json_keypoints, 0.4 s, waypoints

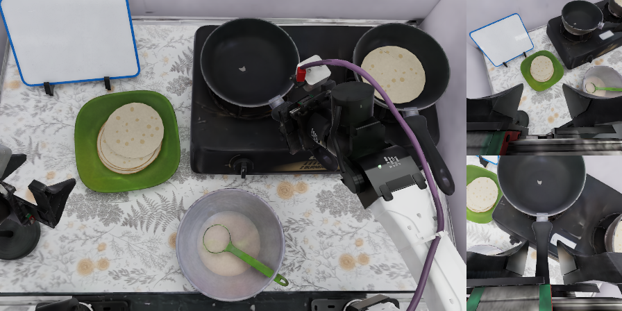R 392 -150 211, 66 38 -65, 50 -87 1, 59. L 270 283 296, 82 -38 -43, -42 -91 0, 92. Camera 145 -3 852, 26 -3 -96, -1 -100 3
{"right": {"points": [312.8, -194.8, 288.8, 372.5, -115.6, 210.7, 412.1, -184.0, 211.5]}, "left": {"points": [171.7, 328.9, 348.3, 246.6, 232.7, 296.7, 293.3, 334.1, 296.2]}}

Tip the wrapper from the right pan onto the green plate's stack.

{"right": {"points": [309.8, -195.8, 279.0, 362.7, -117.4, 194.5, 403.7, -188.3, 194.1]}, "left": {"points": [171.6, 328.8, 348.3, 246.4, 232.5, 296.8, 293.2, 334.0, 296.3]}}
